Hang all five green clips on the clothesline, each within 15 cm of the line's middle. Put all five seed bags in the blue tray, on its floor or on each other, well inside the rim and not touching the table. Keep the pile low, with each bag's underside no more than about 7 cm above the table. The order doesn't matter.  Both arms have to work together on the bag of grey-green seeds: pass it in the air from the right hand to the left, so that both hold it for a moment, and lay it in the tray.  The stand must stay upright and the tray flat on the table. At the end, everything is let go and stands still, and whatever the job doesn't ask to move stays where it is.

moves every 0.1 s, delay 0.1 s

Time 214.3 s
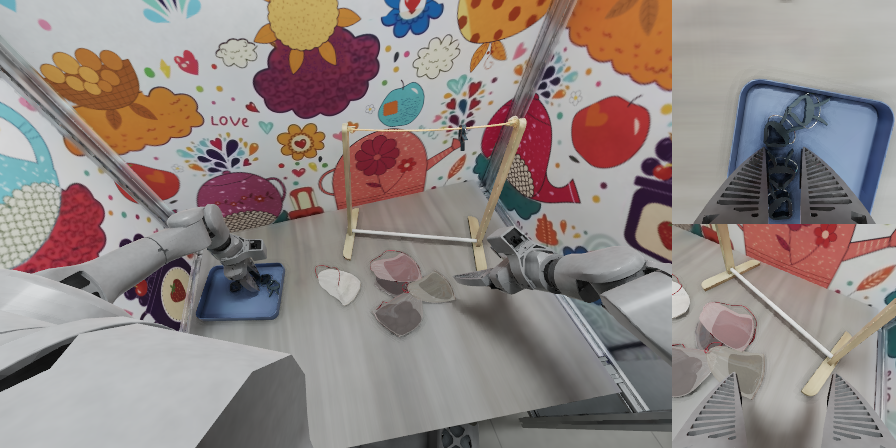C553 R565671341481583553584486553119e589597215 L401702351500600499516499401044e391562287 E515554

L500500504502500500479
L501500504502500500479
L501500503501500500490
L500500502
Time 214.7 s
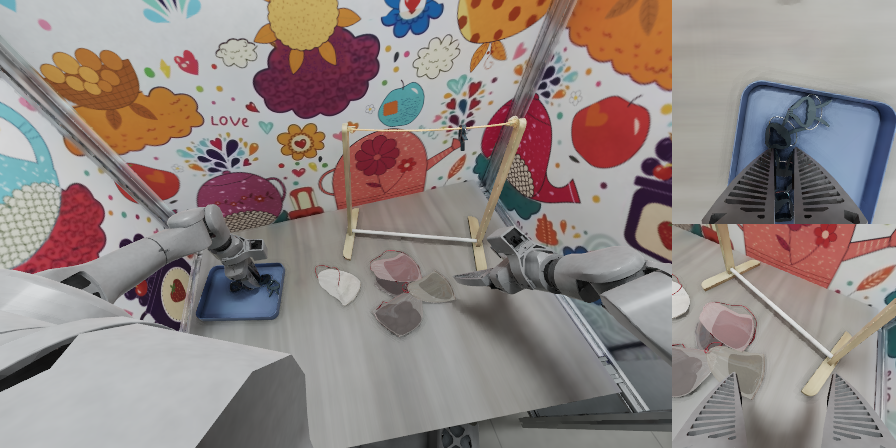C553 R565671341481583553584486553119e589597215 L401702352500600500515500401023e391562287 E515554

hold
hold
hold
hold
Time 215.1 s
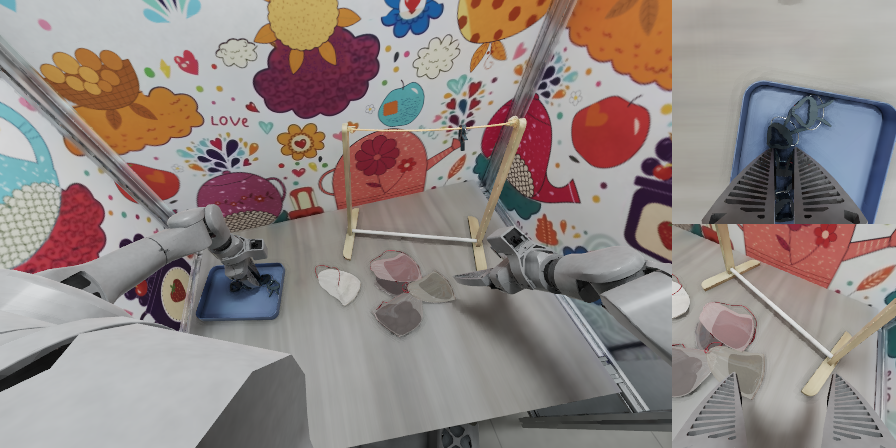C553 R565671341481583553584486553119e589597215 L401702352500600501516501401023e391562287 E515554

L500494500500500500494
L500488500500500500494
L499488498
L499489495499500500482e495487501
L499487494499500500482e494485501
